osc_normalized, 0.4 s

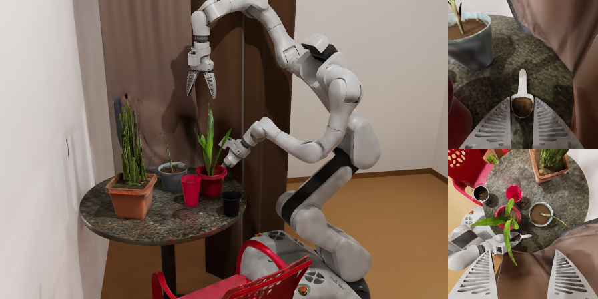R 457 -232 454, 1 -2 -100, 72 -69 2, 119. L 389 -261 35, 52 -41 -75, -62 -78 0, 44. Camera 1030 1619 895, -33 -88 -34, -94 35 0

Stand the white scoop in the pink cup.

[0.000, 0.000, 0.000, 0.000, 0.000, 0.000, -0.99, -0.182, 0.132, 0.119, 0.009, -0.122, -0.304, 0.40]
